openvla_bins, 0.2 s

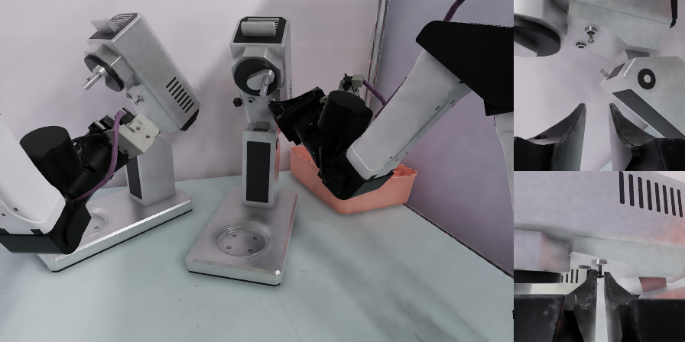R 41 -133 668, -27 -66 70, 50 52 69, 7. L -270 -72 616, 16 -66 73, 63 64 44, 20. Camera 399, 2 -92 -38

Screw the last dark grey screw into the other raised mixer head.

128 128 129 130 111 138 0 128 128 128 128 128 128 58
